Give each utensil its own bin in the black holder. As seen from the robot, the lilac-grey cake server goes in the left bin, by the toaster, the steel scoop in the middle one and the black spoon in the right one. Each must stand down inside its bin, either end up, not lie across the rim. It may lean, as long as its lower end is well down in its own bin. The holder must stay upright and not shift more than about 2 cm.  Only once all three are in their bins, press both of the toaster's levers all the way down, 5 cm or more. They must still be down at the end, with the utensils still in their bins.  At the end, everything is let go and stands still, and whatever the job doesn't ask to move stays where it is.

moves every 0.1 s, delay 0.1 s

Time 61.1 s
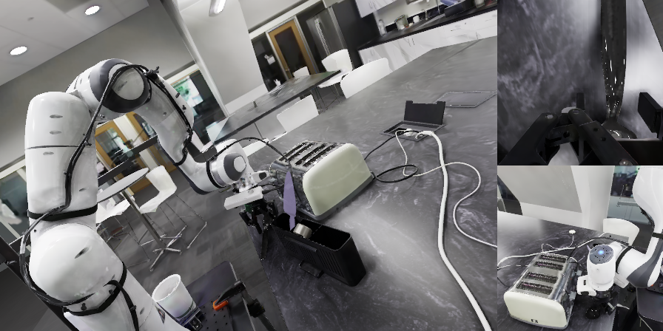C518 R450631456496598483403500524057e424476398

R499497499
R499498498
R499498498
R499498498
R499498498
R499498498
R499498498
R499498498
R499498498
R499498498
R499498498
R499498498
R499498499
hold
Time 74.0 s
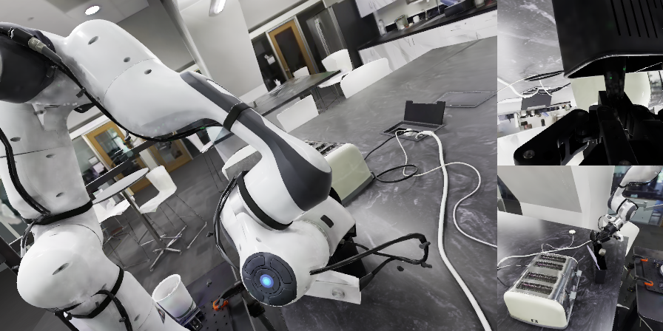C518 R503597387530548583412479543014e429464364

hold
R499500499499501501526
R499500499499501501526
R499500499499501501526
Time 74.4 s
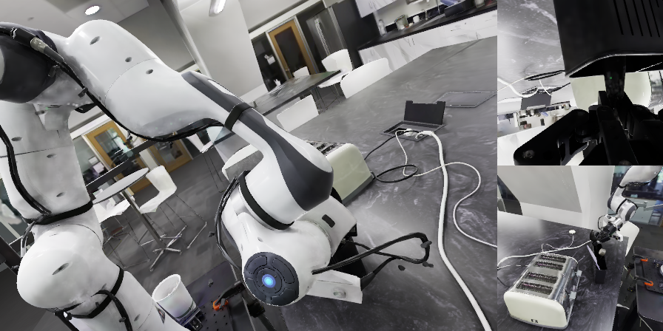C518 R503597387529547583412479543019e430465364

R499500499499501501516
R499500499499501501507
hold
R498499500
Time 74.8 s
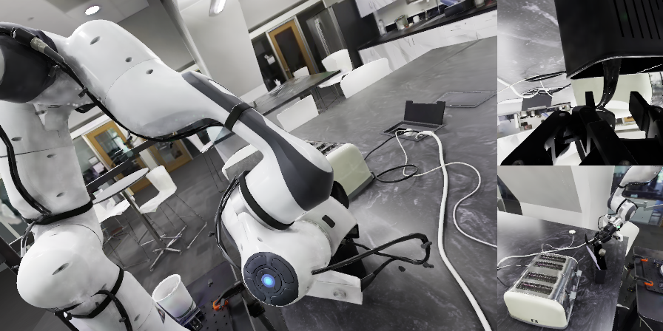C518 R503598387530548582412479544040e430465364

R498498501
R498498502
R499497502
R499497502
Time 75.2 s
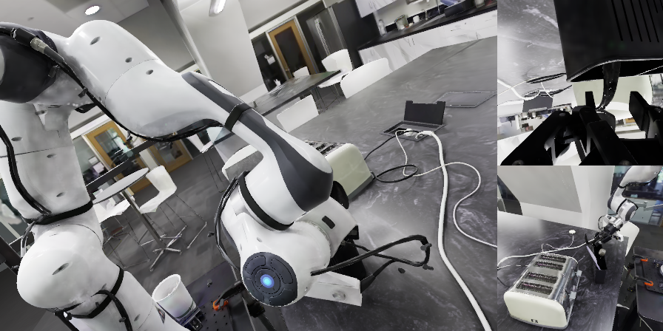C518 R503598386530549582413479544040e429465364

R500497501
R500497501
R500498501
hold
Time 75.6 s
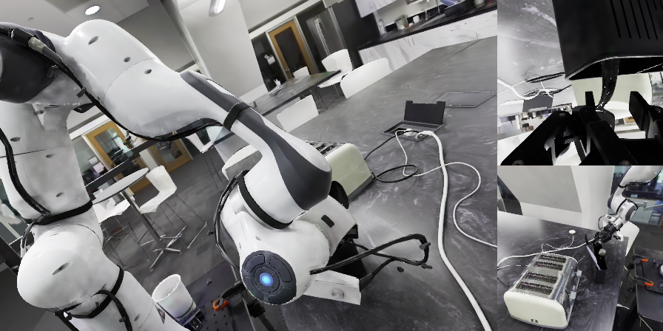C518 R503598387530549582413479544040e429464364

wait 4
R499498497
R498495494
R496487489499500500500
R493479484498501501500
